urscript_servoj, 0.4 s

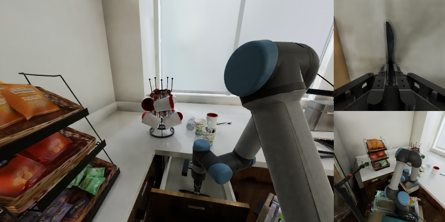R joints -207 -58 134 -165 -90 -54, 434 -75 -137, 0 0 -100, 45 -89 0, 10. Camera 203 411 504, 64 -69 -34, -74 -68 0
servoj([-3.6211, -1.0209, 2.3383, -2.8856, -1.5685, -0.9450])
rq_move(225)

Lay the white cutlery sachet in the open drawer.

servoj([-3.6191, -1.2221, 2.3153, -2.6487, -1.5728, -0.8984])
rq_move(69)
